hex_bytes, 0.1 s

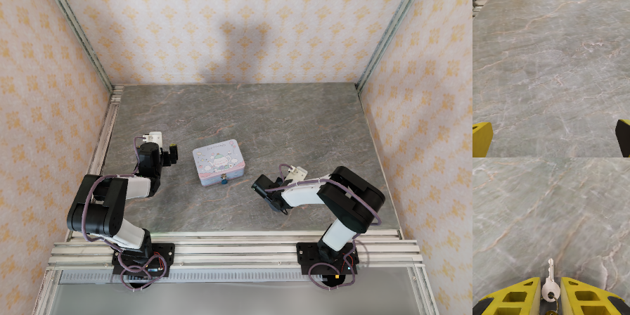R 218 941 421, 45 62 64, 83 -1 -56, 13. L -293 884 546, -12 47 87, 99 7 9, 91. Camera 955, 0 87 49, 100 0 0

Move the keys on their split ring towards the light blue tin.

85B7D47CF8998237B6F1C8448457478158297EB196
